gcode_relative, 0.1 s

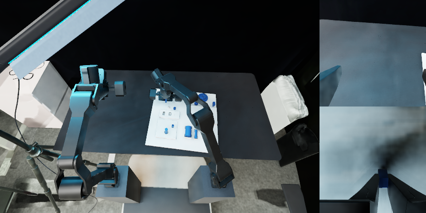R 448 -12 32, 25 -3 -97, -11 -99 0, 7. L 352 252 284, 78 0 -63, 0 -100 0, 86. Camera -134 4 867, 54 2 -84, 0 -100 -2

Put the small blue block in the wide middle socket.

T1 G91 G1 X0.0 Y0.0 Z4.0 A0.1 B-0.1 C0.0 S0.0
